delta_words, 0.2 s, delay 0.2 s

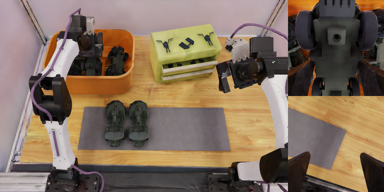R 307 726 483, -19 83 52, 94 0 34, 84. L -241 821 709, 7 79 60, 100 -5 -5, 73. Camera 969, -1 86 51, 100 1 0

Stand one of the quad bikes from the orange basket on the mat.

R left 2 up 10 near 1 tipaway 1 cw 3 tipleft 8 open 1 L right 18 up 84 away 1 tipaway 8 cw 2 tipright 9 close 41
